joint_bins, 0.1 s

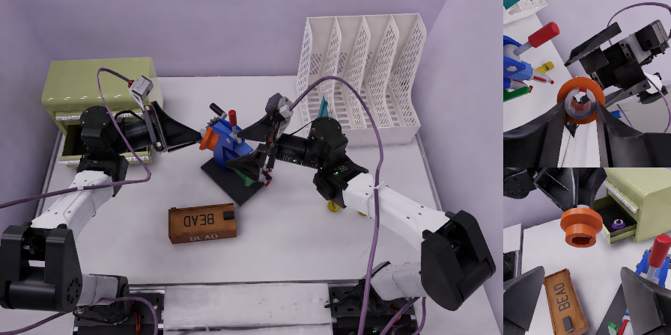R joints 33 77 49 29 -39 9, 279 17 284, 29 96 1, 95 -29 -14, 86. L joints -6 78 47 37 65 -68, 304 106 298, 32 -95 3, -43 -12 90, 32. Camera -165 16 952, 51 -4 -86, -4 -100 2

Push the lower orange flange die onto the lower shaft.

128 128 128 128 128 128 254 128 128 128 128 128 128 50
